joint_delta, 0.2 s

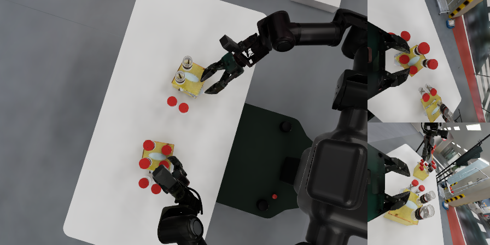R joints 12 -54 -5 -119 -74 43 14, 432 -196 168, 55 69 -47, 48 -72 -49, 54. L joints -42 46 -37 -111 95 69 41, 492 139 157, 49 -29 -82, -48 -88 2, 56. Camera 441 39 1372, 2 -6 -100, -95 -31 0

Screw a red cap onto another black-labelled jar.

R536493482526618415598499 L392409444651667578671501
